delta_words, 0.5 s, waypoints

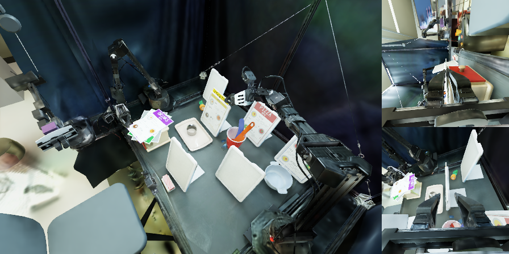R 189 526 616, -56 56 62, 83 28 49, 35. L -330 655 548, 39 -1 -92, 0 100 -1, 1. Camera 772, 0 77 64, 100 0 0

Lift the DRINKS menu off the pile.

R near 1 tipaway 0 open 1 L near 1 tipaway 0 close 1
